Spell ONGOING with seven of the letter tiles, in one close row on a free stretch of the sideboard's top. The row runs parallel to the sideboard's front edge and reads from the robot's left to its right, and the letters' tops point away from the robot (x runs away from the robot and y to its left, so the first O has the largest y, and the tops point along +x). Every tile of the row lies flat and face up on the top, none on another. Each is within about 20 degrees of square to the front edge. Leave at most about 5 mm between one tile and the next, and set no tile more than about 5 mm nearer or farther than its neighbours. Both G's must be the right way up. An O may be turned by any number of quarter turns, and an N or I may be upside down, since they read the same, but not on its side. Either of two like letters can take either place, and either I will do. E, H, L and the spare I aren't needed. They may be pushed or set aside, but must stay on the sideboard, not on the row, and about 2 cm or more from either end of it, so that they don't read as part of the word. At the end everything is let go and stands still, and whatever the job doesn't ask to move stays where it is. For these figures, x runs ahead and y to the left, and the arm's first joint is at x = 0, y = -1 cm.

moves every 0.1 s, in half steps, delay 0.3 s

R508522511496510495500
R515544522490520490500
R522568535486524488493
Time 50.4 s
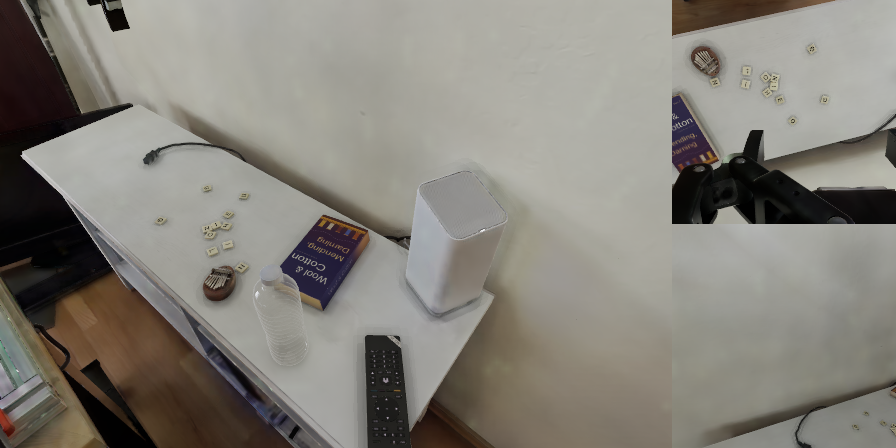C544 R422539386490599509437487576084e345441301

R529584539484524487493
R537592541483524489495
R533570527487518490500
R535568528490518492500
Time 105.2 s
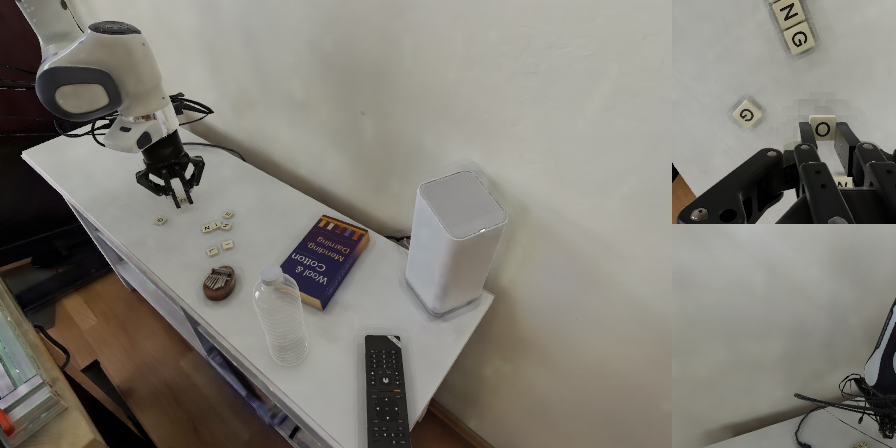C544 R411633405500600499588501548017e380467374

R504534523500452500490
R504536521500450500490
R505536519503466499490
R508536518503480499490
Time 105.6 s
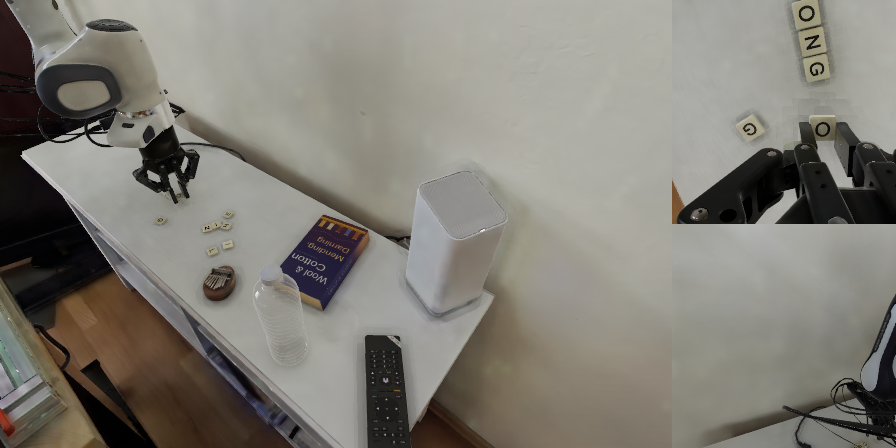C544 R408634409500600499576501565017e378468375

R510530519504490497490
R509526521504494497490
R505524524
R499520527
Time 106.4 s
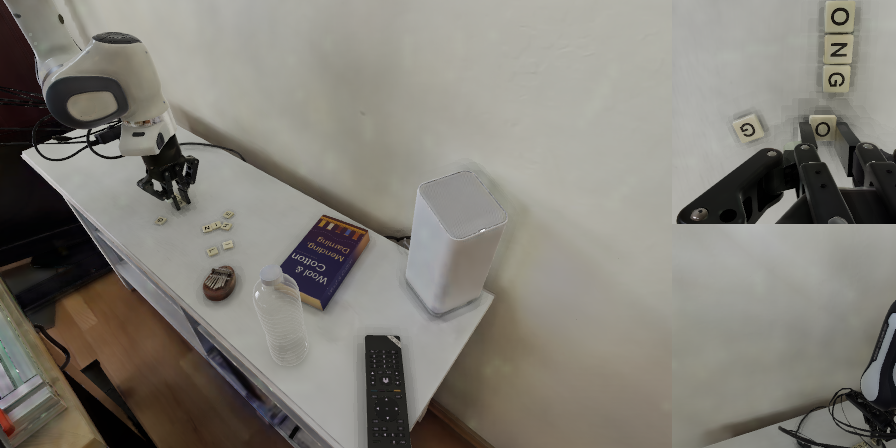C544 R407638409499600498563502578017e380472378

R504512523
R504512523
R502512517
R501510514
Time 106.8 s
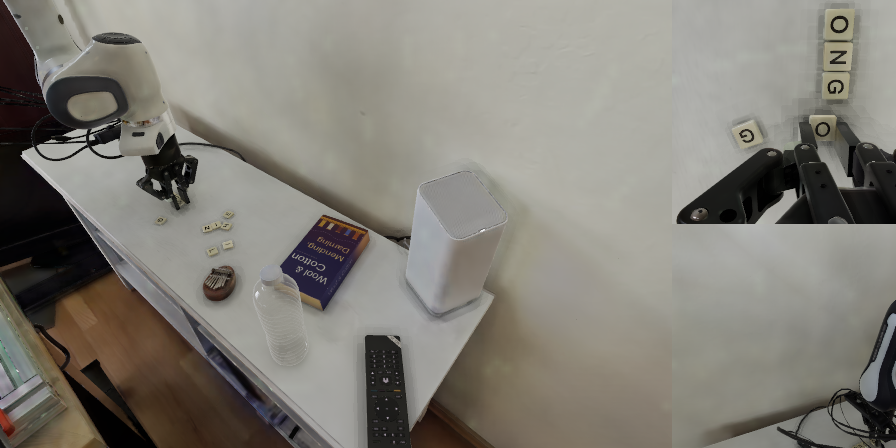C544 R407639410499600498563502578017e380473378

R501510514
R500508512
R500506509
R500504504
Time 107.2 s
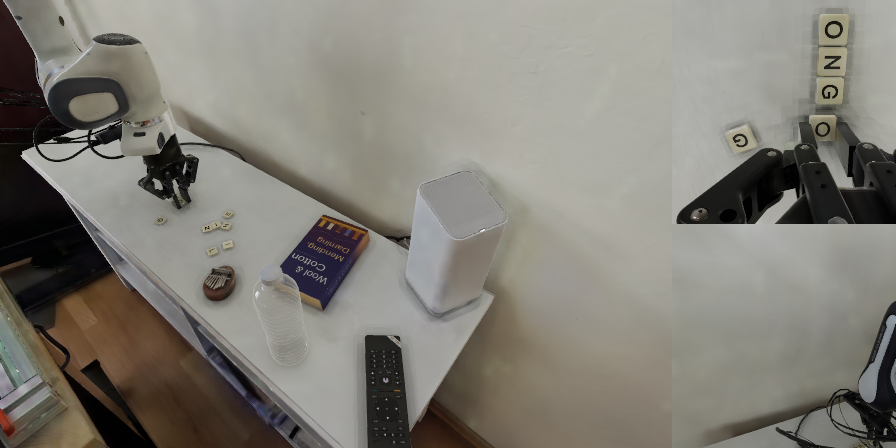C544 R407640412500600499562501579017e381473379

hold
R499498502
hold
hold
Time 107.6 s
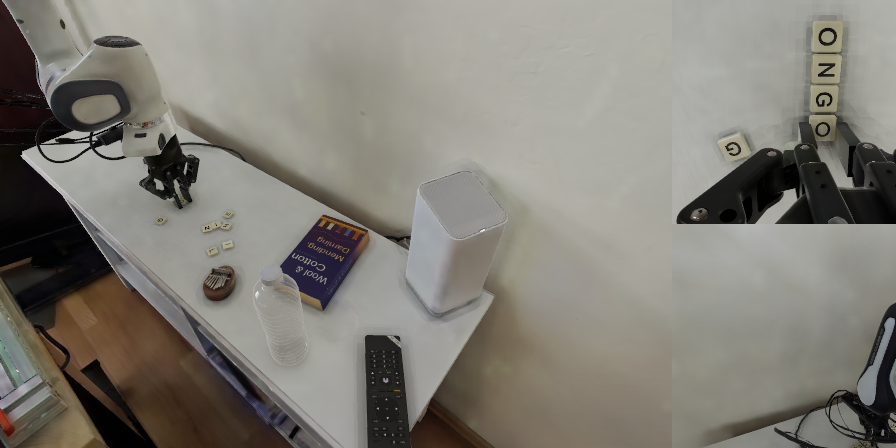C544 R406641413501600499562500578017e381474380

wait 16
R497500496
R497500496
R497500496
R498500495
R499500497
R499500497
hold
hold
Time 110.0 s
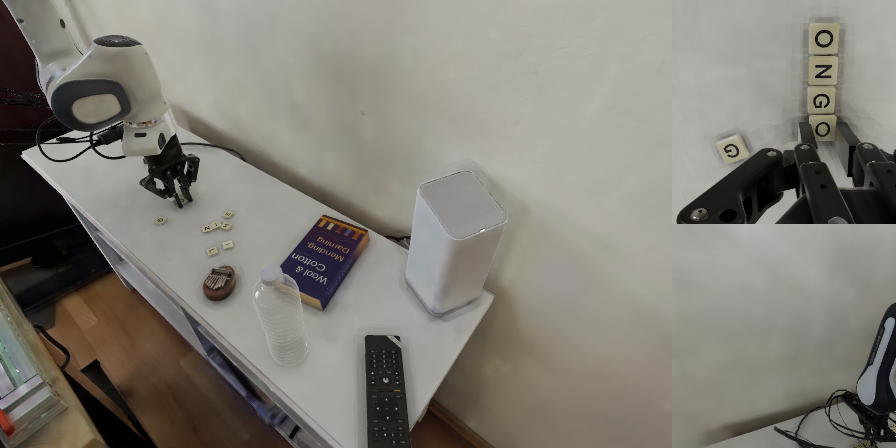C544 R406640413501600500563500578017e381474380

R500498500500500500517
R500498500500500500517
R500498500500500500517
R500500500500500500509
hold
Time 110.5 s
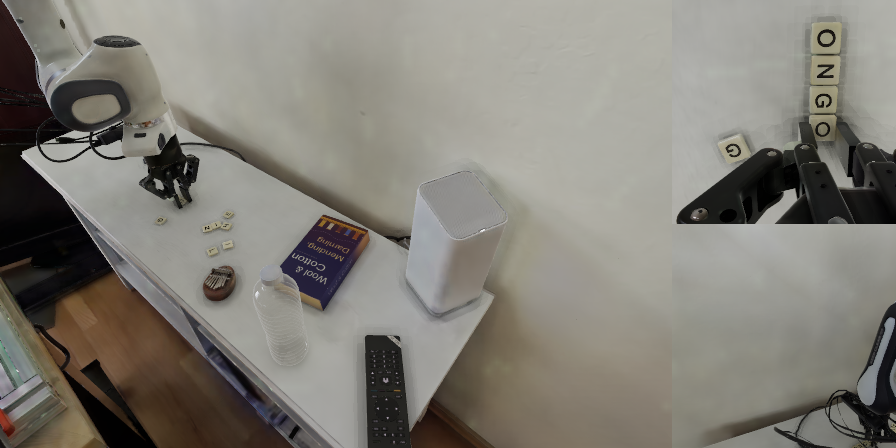C544 R406640413500600500563500578025e381474380

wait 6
R501476498
R501452498
R521446482500512500500
R539446467500522500500
R556460449500528500500
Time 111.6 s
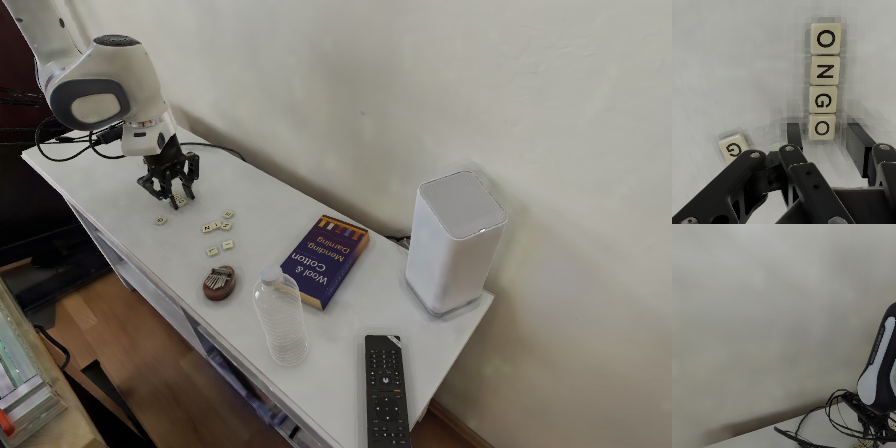C544 R406639413500600500563500578035e381473378

R564476437500530500500
R570488431500530500500
R550494450500520500500
R551498453500518500500
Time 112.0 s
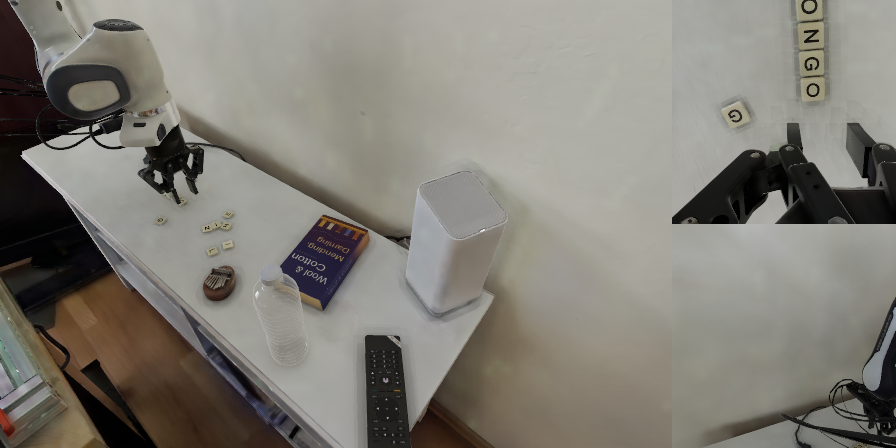C544 R413633407500600500570500571035e382468374

R555500455500518500500
R563500448501522498500
R550500459503516499500
R555504455503516499500
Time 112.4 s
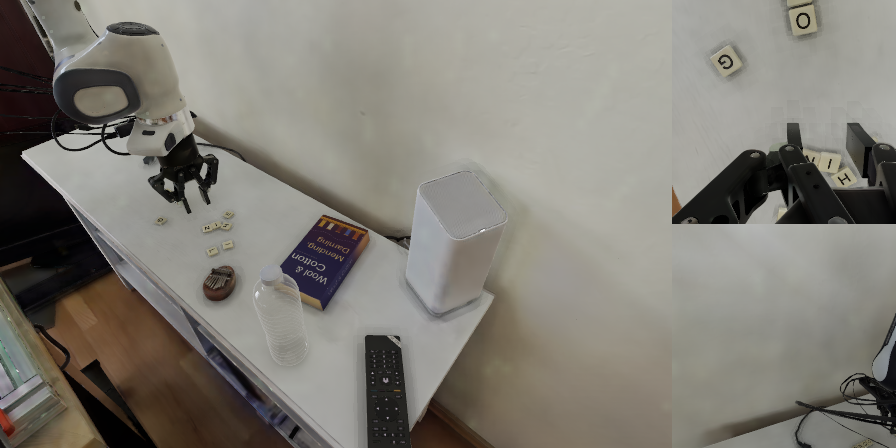C544 R421632400500600499578501563035e387467370

R558508452503520499500
R556510458501520498500
R552520465501524498500
R547530473501528498500
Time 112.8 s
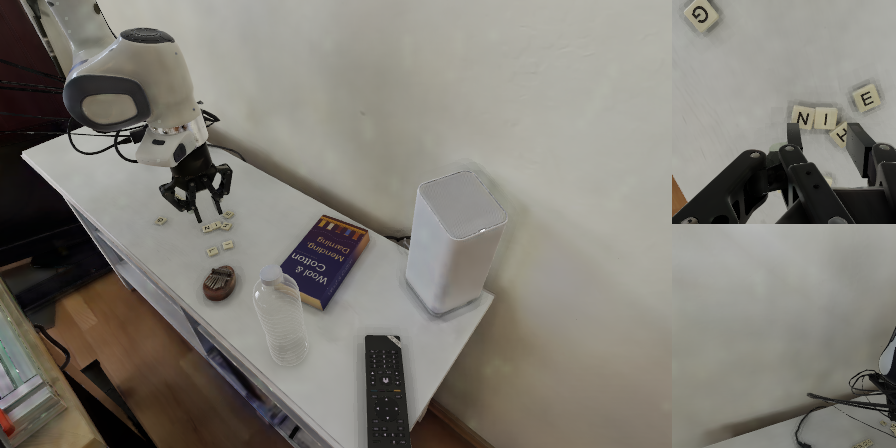C544 R430632392500600499584501554035e392467367

R535536487501520498500
R523540499501512498500
R514542508501506498500
R511540513
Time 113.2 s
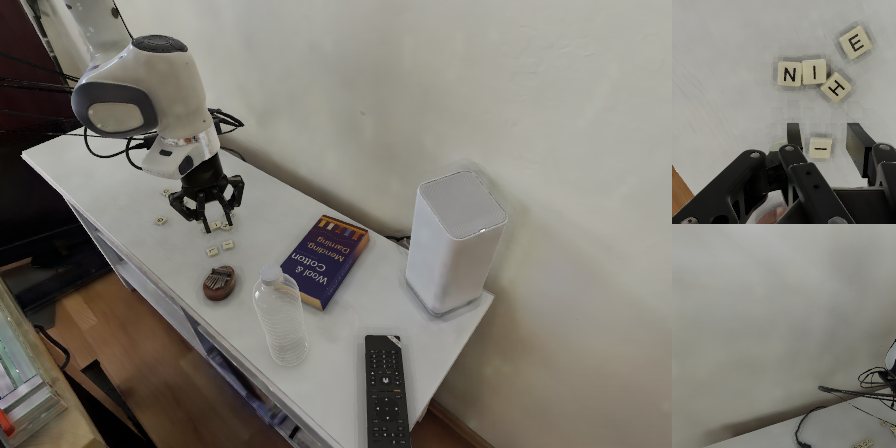C544 R436633385499600499590501543035e397467364

R513538510
R516536504
R522530494
R526526487
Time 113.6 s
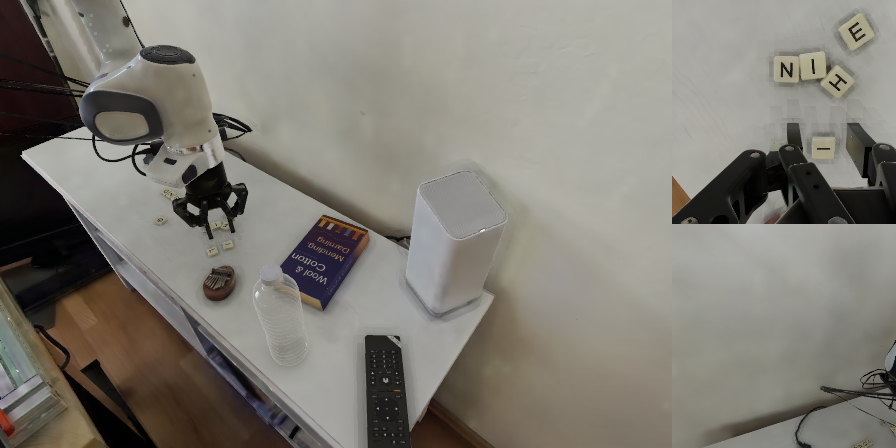C544 R436637384498600499592502540035e400470364

R527522485
R525518489
R524516490
R521516491
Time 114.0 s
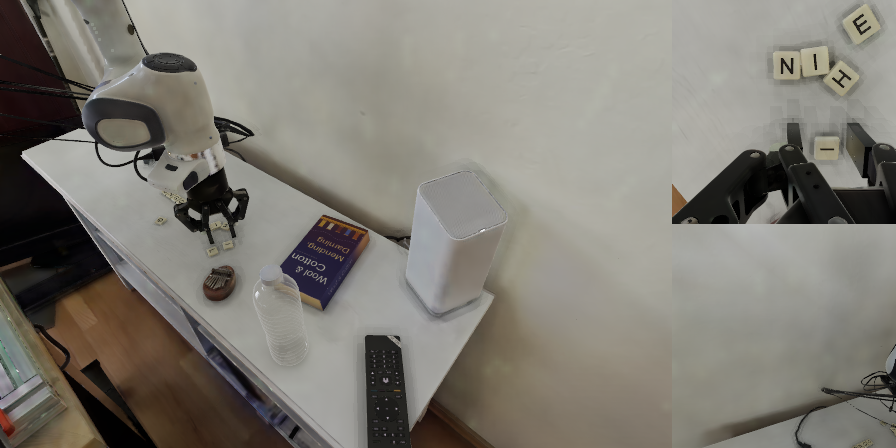C544 R437638382498600499592502539035e402472364

R520516488
R517516489
R516516493
R514516496
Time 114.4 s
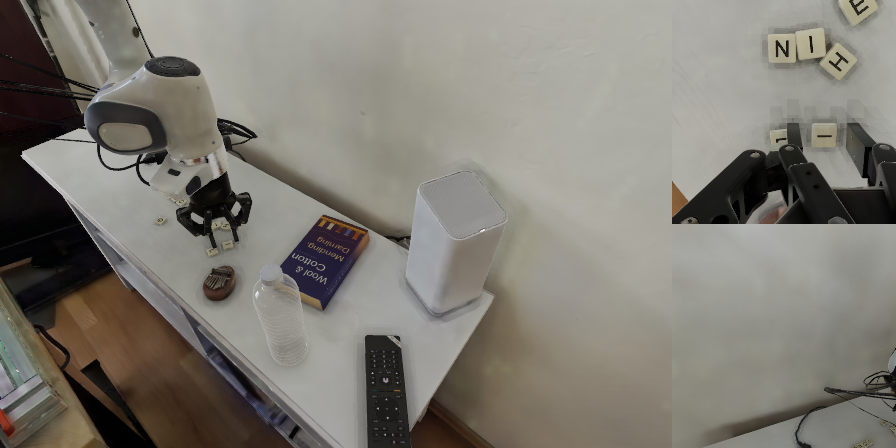C544 R439638380498600500592502539035e404472363

R512516500
R511514501
R511514501
R509514500
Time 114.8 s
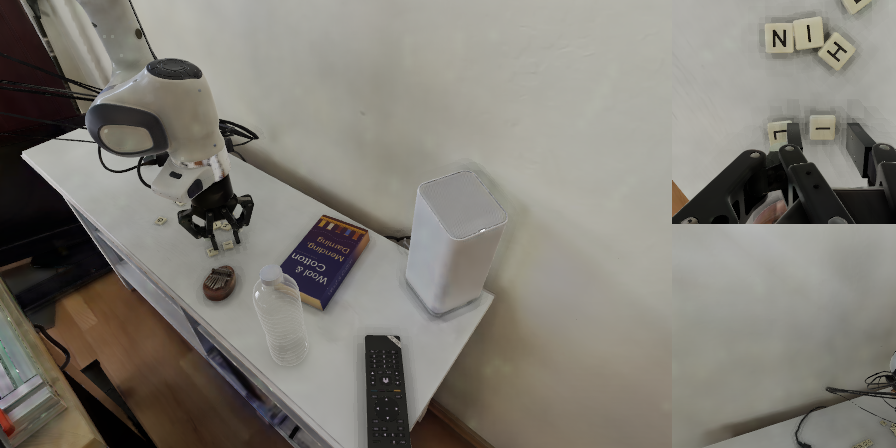C544 R440639379498600500592502538035e405472362

R508512502
R508508502
R505504503
R503502502
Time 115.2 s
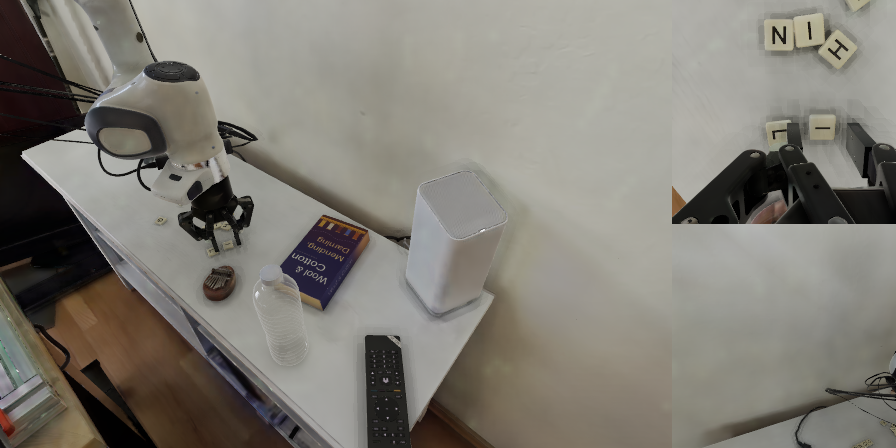C544 R440640379499600499592501540035e405473362

hold
hold
hold
hold
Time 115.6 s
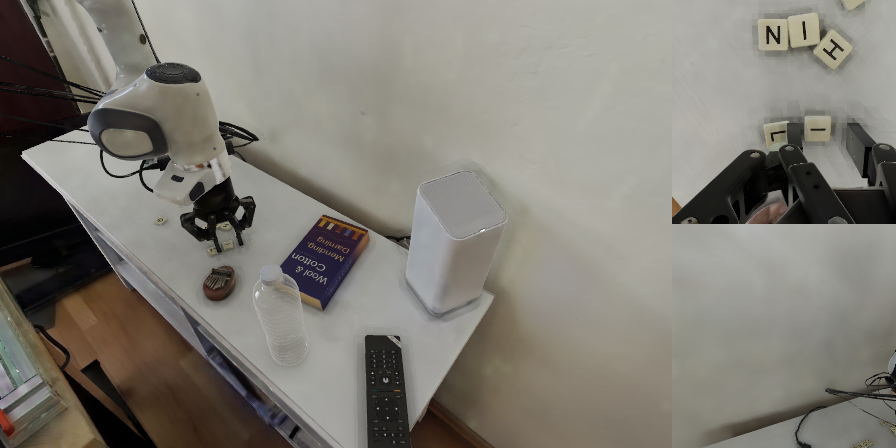C544 R441640379500600500592500540035e405474363

R500494500
R500486500
R495486513
R488486525
R480490537
R474496543
R477502533
R483508518
R491506504499506502500
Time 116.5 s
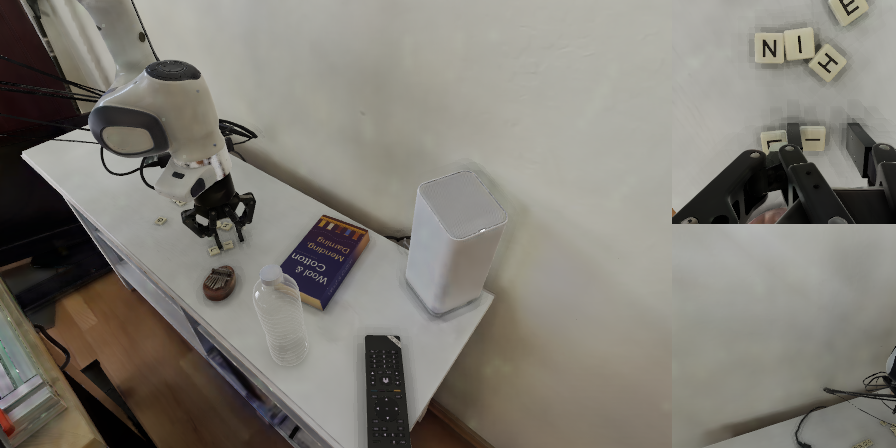C544 R440640383501600501591499541035e404474364

R497502496499506502500
R501502489499506502500
R505502482
R506500476
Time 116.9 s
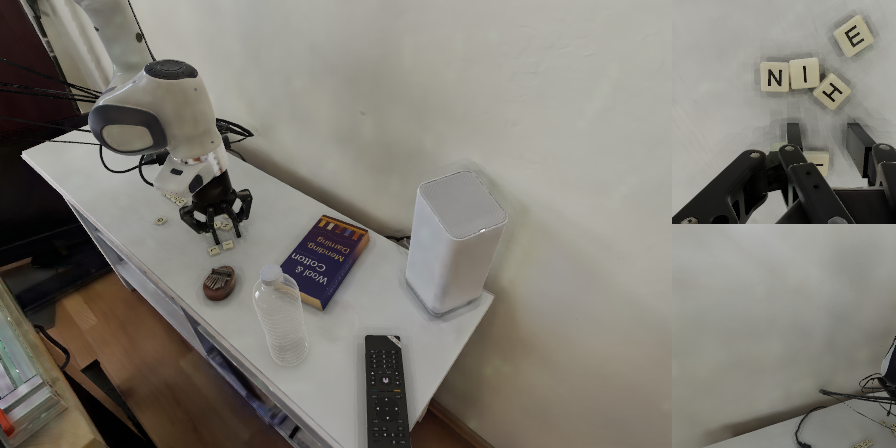C544 R438641385501600500591499542035e403475366

R509500471
R509500468
R504500472
R501500473
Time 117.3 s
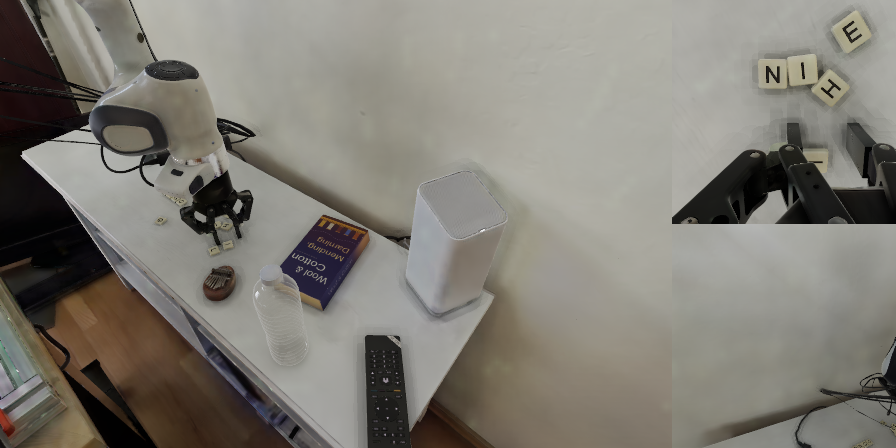C544 R439641384500600501591499540035e404475365

R502500471
R499500472
R499500472
R497500476
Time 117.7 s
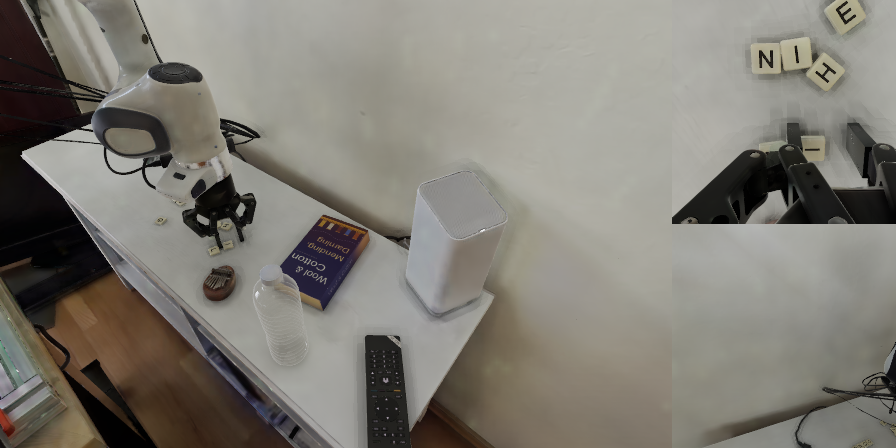C544 R441641382500600501592500539035e406475364

R500500500500500500500
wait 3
R501498494
R502498488497498501500
R501496482
R503496479
R503496479
R503496479
R500496479
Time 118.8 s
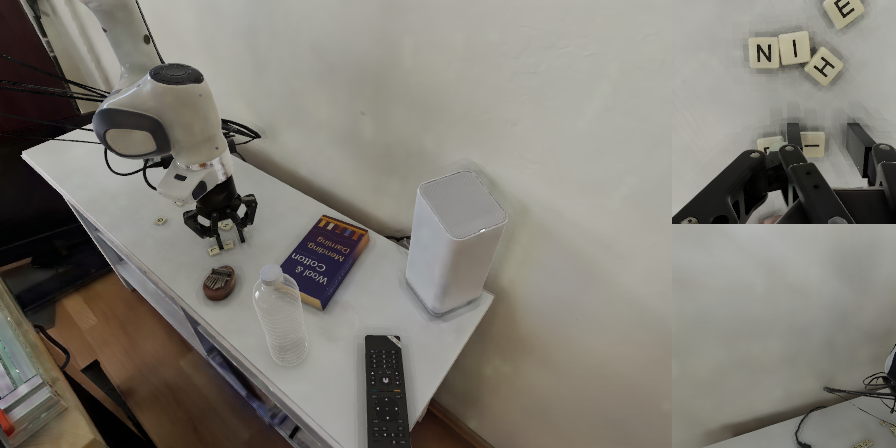C544 R441641382500600501592500539035e406475363

R499496481
R498496483
R497496485
R496496486
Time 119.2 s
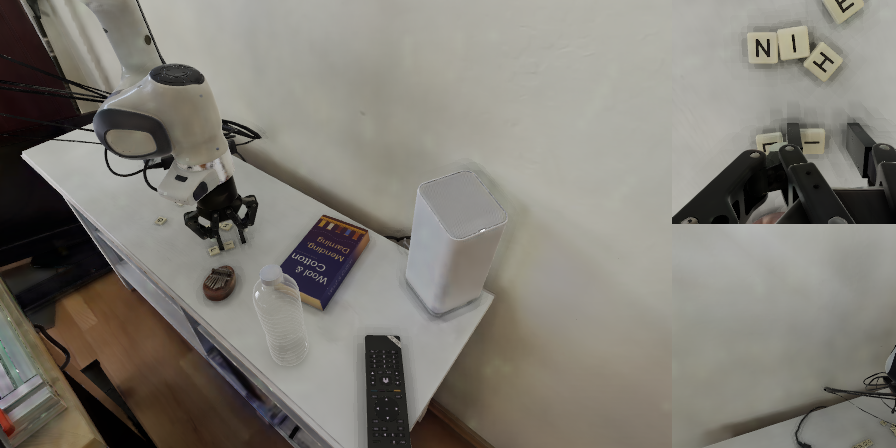C544 R442641381500600501592499539035e406475363

R495496488
R495496488
R495496488
R495496488
R495496488497498501466
R495496488497498501466
R495492488497498501469
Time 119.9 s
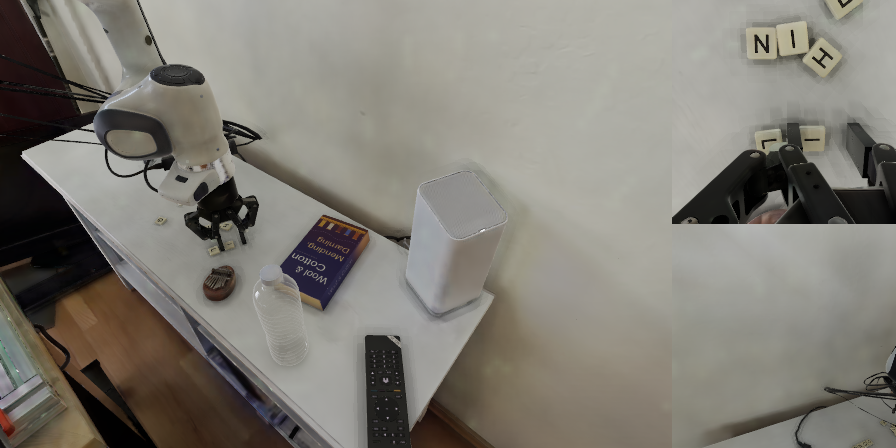C544 R442641381500600501592499539035e406475363

R500500500500500500500
R500500500500500500504
R498498503
hold
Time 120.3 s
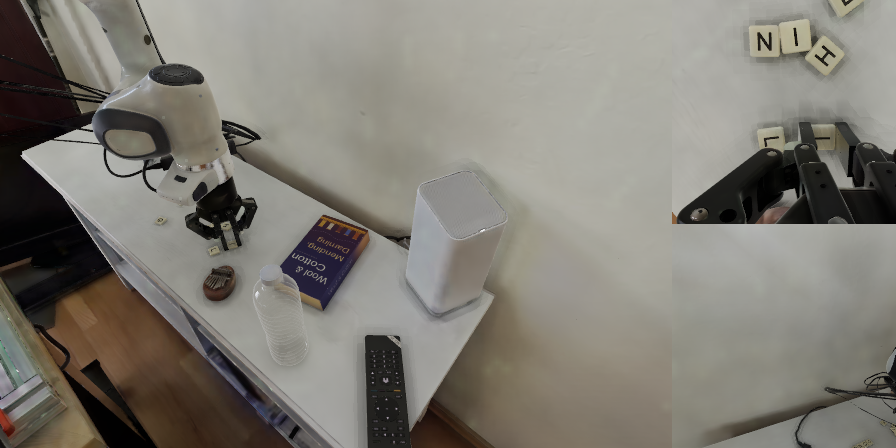C544 R442641380500600501592500539018e406475363

R498498503
R498498503
R498498503500500500479
R498498503500500500479
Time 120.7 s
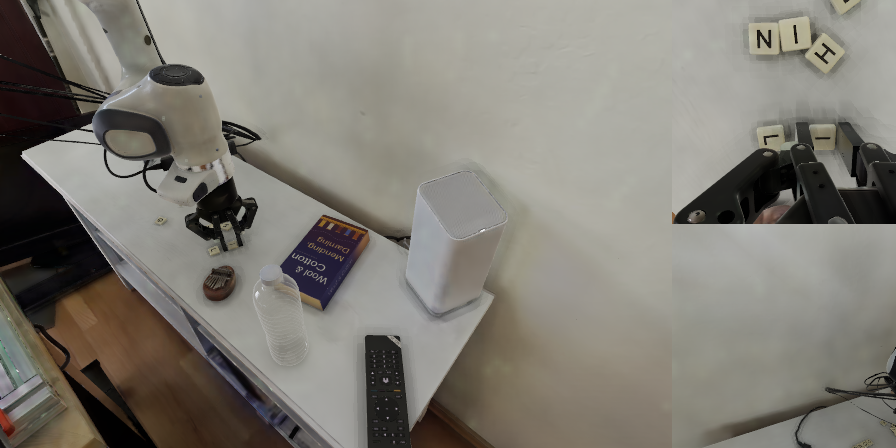C544 R442641380500600501592500539022e406475363

R498498503500500500482
R498498503500500500483
R498498503500500500483
hold
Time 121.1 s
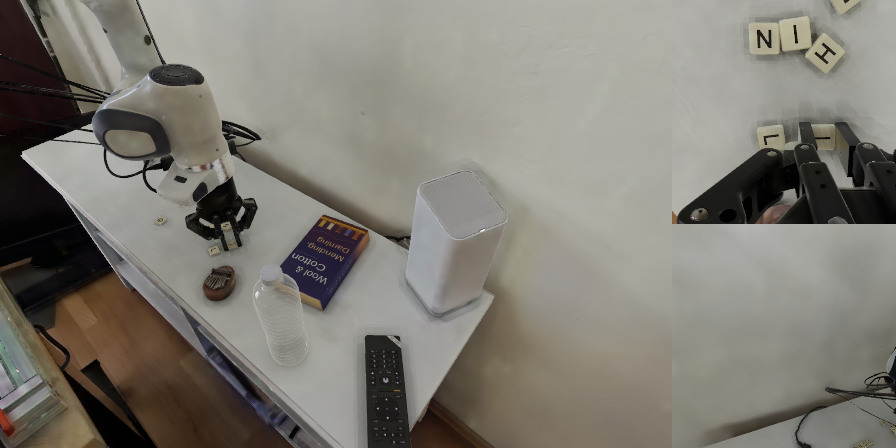C544 R442641380500600501592500539018e406474363

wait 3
R498472503
R498446503
R479440521499490502490
R457438536501480503490
R433448550501474503490
R420462554499472502490
R418472553498474503490
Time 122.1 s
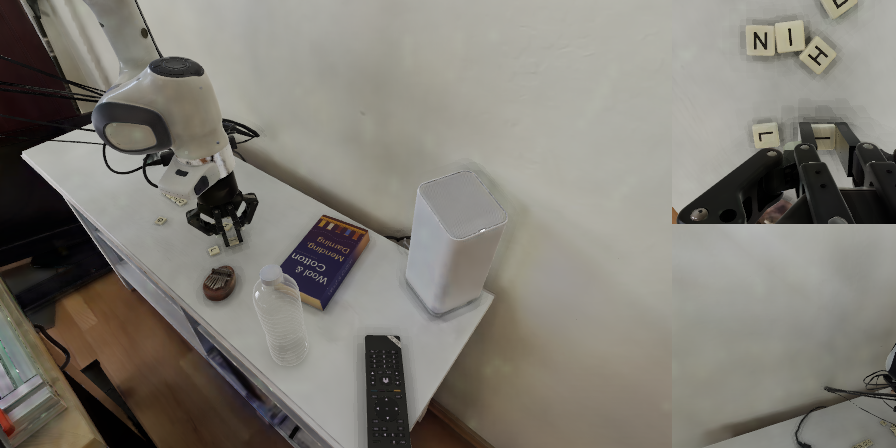C544 R442638382501600500591499542018e403473364

R440478533498482503490
R443482532499484502490
R444484535499484502490
R436484545499480502490
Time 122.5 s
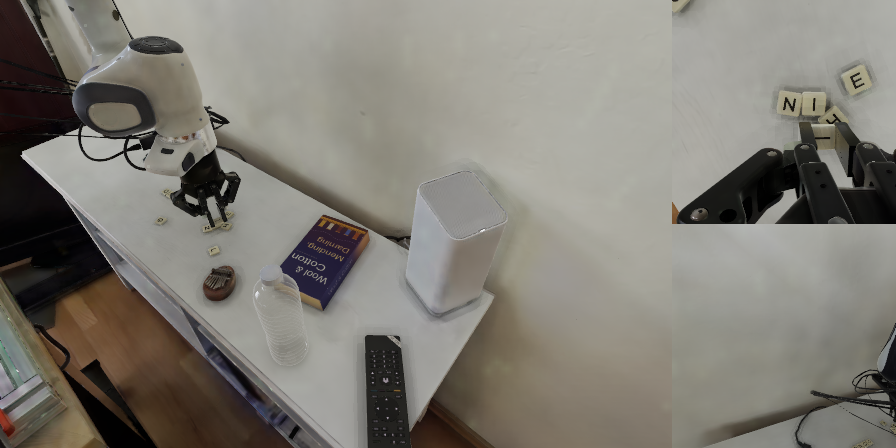C544 R430634393500600501583499556018e394469368

R448484533499486502490
R444488540499484502490
R444492540499482502490
R445494541497482501490
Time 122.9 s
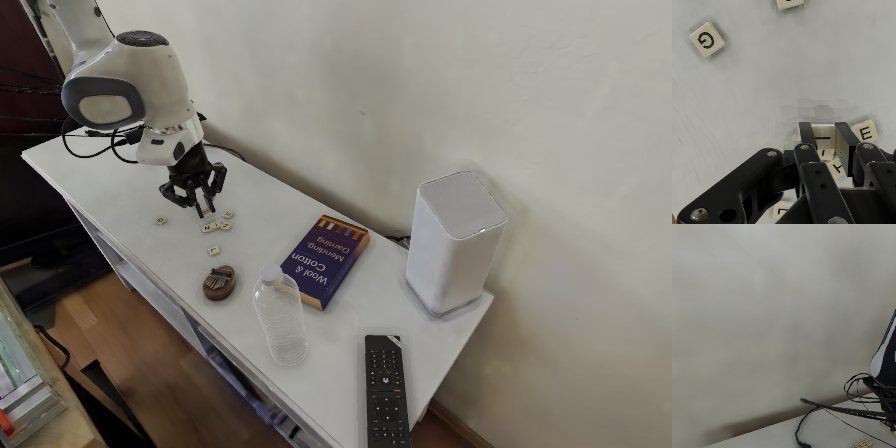C544 R423634400500600501577499564018e389469372

R451504539497478501490
R461512533497474501490
R477514521499480502490
R492518510499488502490
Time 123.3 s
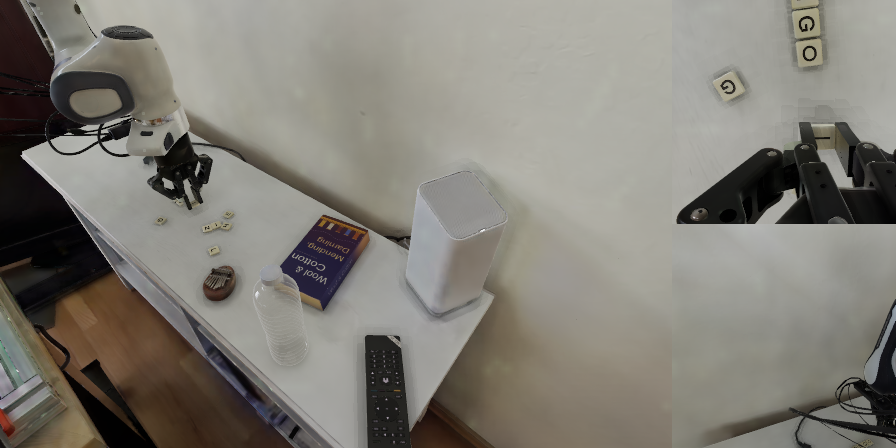C544 R415634406500600501571499571018e384469374

R503520504499494502490
R508522502
R508522502
R507518504
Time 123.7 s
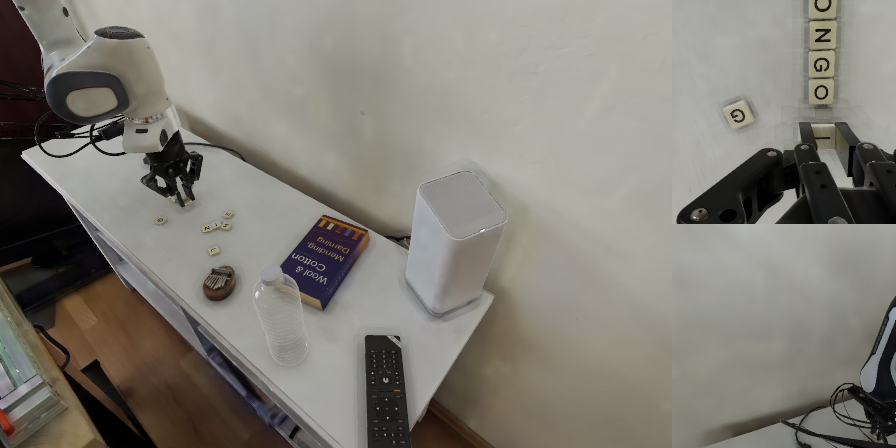C544 R410636409500600500564500577018e382471376

R506514506
R503510506
R499506511
R495504513
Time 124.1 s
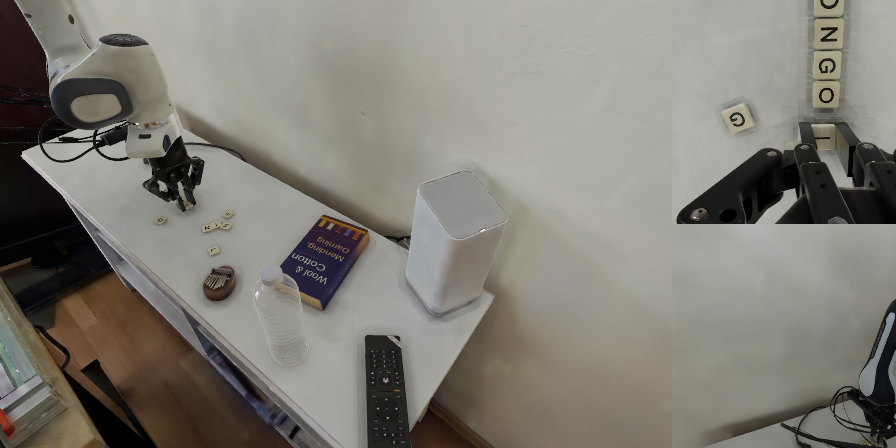C544 R410639409499600499564501577018e382473378

R498502512
R501500510
R502500508
R503500506
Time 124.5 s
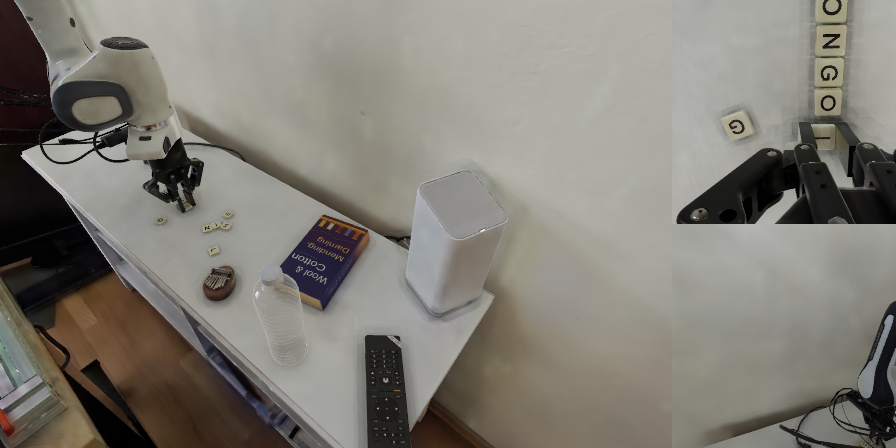C544 R409640409499600499563501577018e383474378

R502500505
hold
hold
R499500502
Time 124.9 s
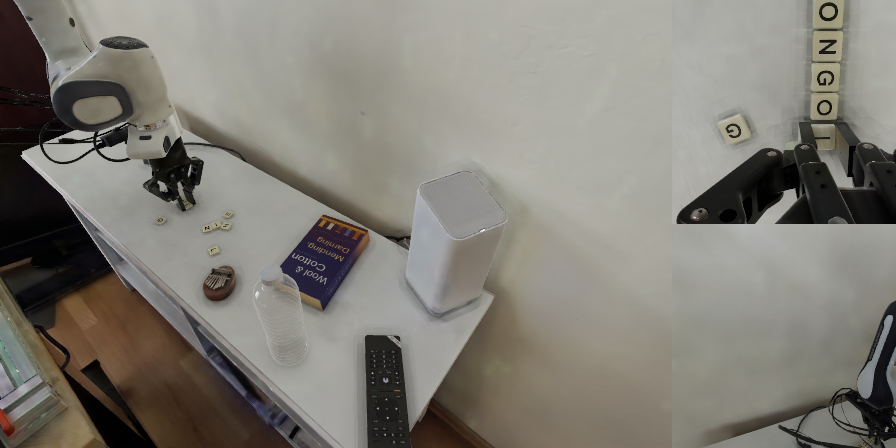C544 R409640411499600500562501578018e383474379

hold
hold
hold
R497500501
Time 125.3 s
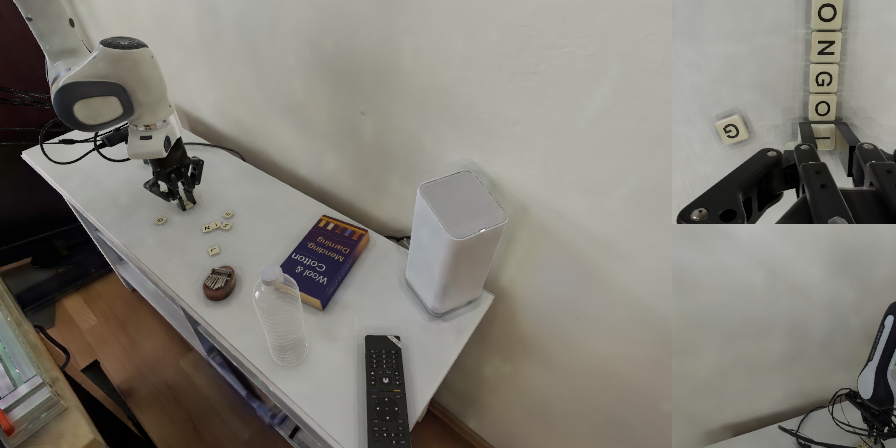C544 R409640411499600500562500578018e383474379

hold
hold
hold
hold
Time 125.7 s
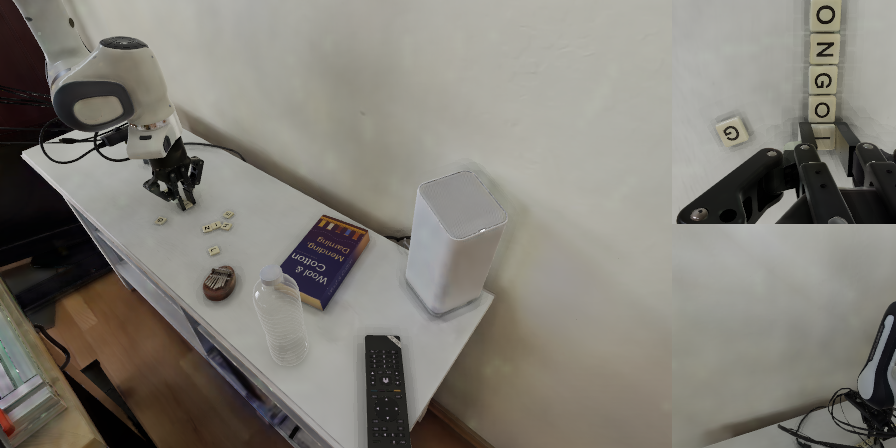C544 R409640411499600500563501578017e383474378

hold
R499500502500500500517
R499500502500500500517
R499500502500500500517
R500500500500500500509
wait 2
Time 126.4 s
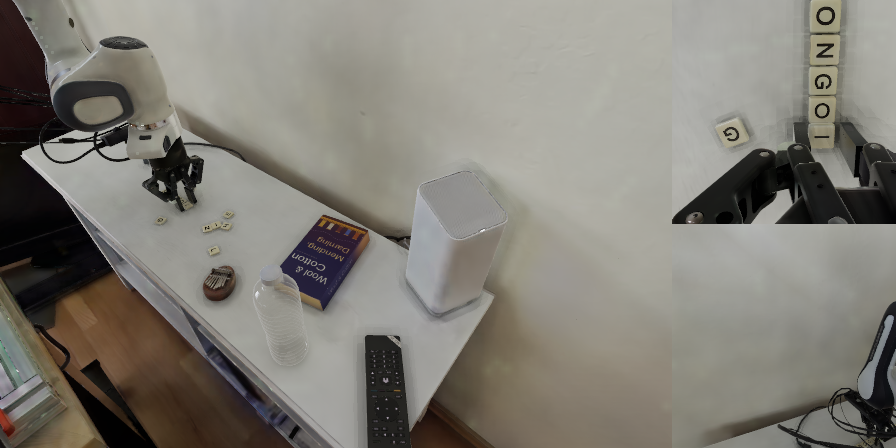C544 R409640411499600500563500578029e383474378

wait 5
R500476500
R500452500
R507444492500484500500
R508440482500468500500
R514448462497456501500
R521458445496448503500
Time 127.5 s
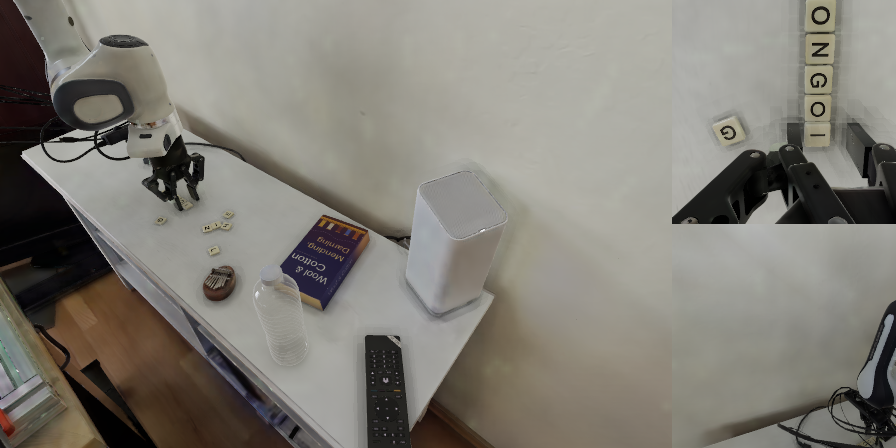C544 R410639412500600501563500578035e383473378

R529468436495446504500
R532474433497444505500
R534480434497444505500
R531482440500444504500
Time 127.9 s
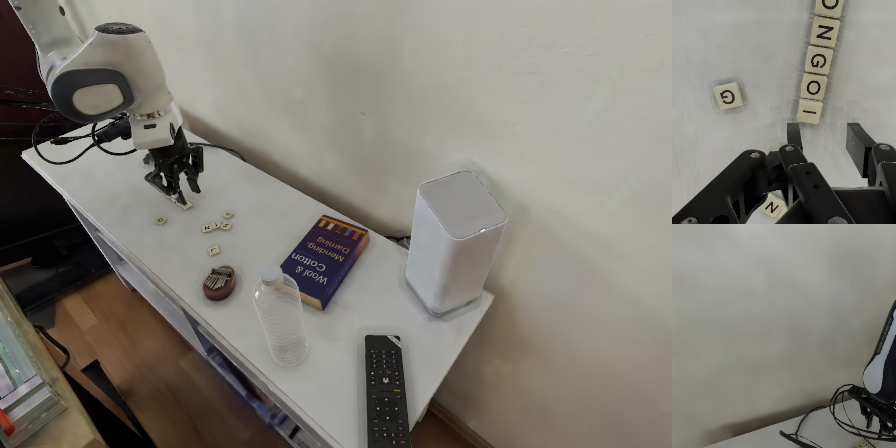C544 R413634410502600501547498588035e383469375

R528486442500442504500
R528488445501442503500
R526492448501442503500
R524496452502444501500
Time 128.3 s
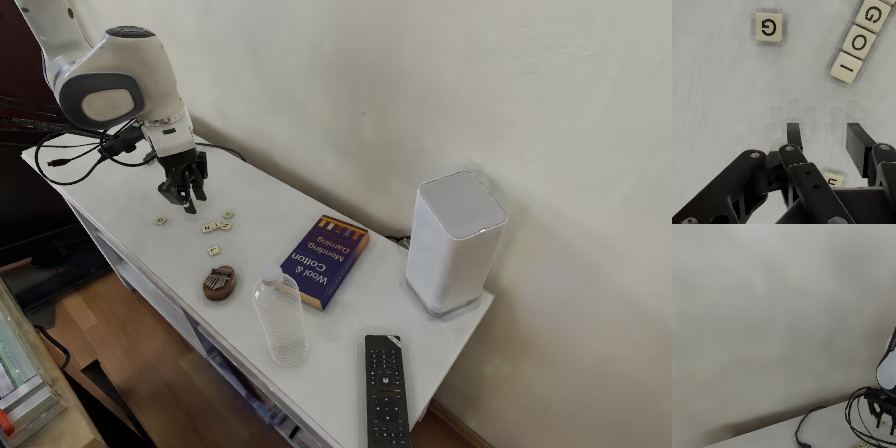C544 R420634402500600499522500598035e390468370

R513494464502458501500
R508502473500458500500
R503510479500456500500
R500510484500462500500
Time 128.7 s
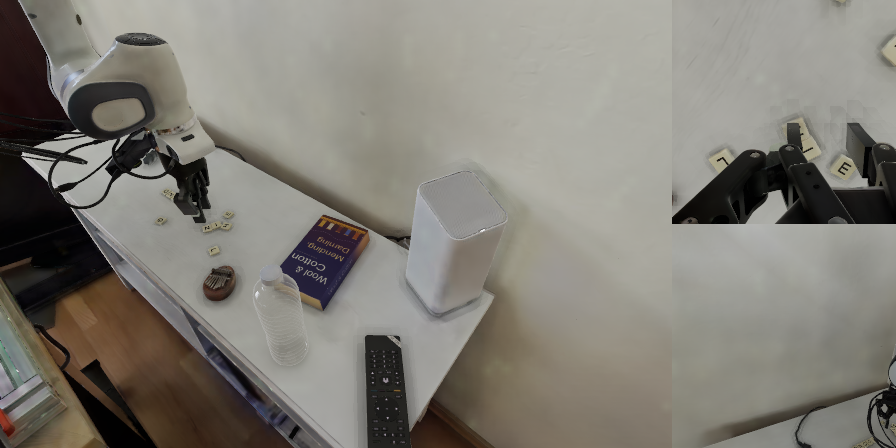C544 R425635395500600500494500600035e396468366

R500514484500458500500
R501516487500454500500
R501516487500464500500
R501518489500476500500
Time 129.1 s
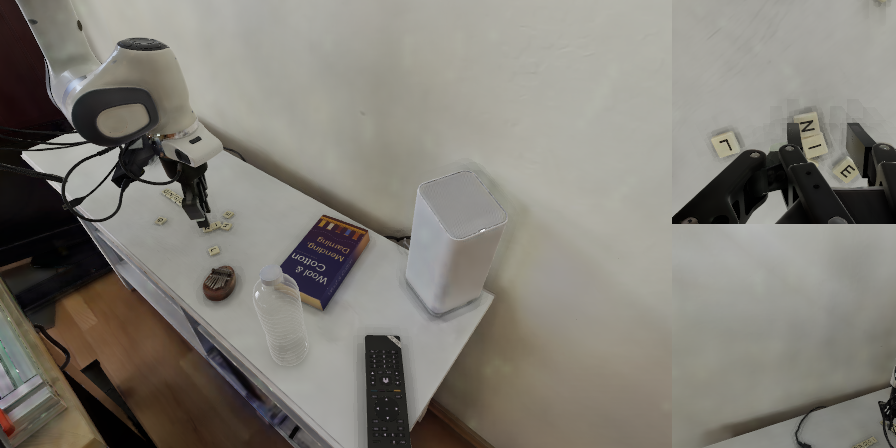C544 R425636394500600500476500597035e398469365

R503518490500486500500
R503520490500490500500
R504514493500492500500
R506510494500492500500
